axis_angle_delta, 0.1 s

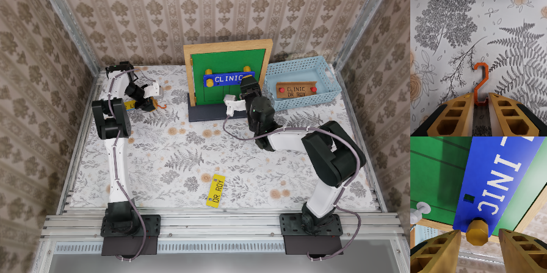R 452 -115 225, 100 6 0, -1 33 95, 45. L 512 272 13, 4 -52 -85, -100 -7 -1, 17. Camera -181 22 950, 49 3 -87, 0 -100 -3

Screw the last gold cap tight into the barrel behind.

right position: 0.2 0.0 -0.1; rotation: -0.01 0.33 -0.94 0.3; gripper: 4.6
left position: -0.1 0.3 -0.1; rotation: 0.97 0.06 -0.22 1.4; gripper: 0.0
